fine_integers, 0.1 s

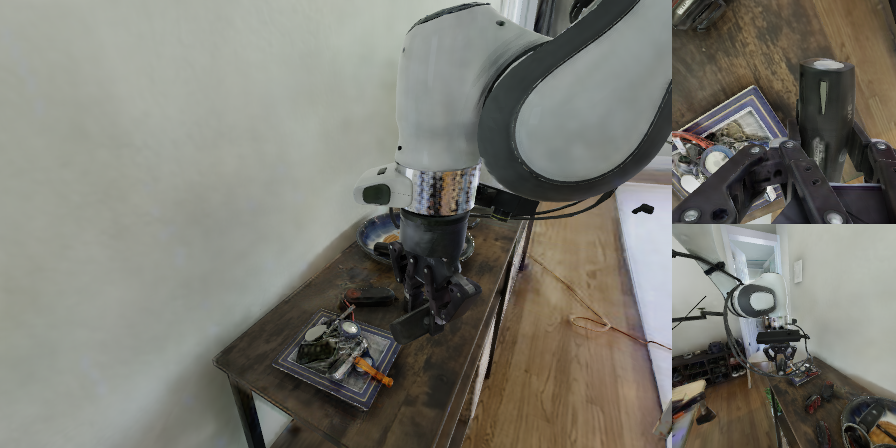R 482 91 118, 1 -1 -100, -88 47 -2, 38. Camera 369 431 430, 54 -73 -43, -82 -57 -7
48206,9055,11831,-16168,26916,-266,3811

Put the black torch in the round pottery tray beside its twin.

50936,4331,13238,-12932,28646,10,3
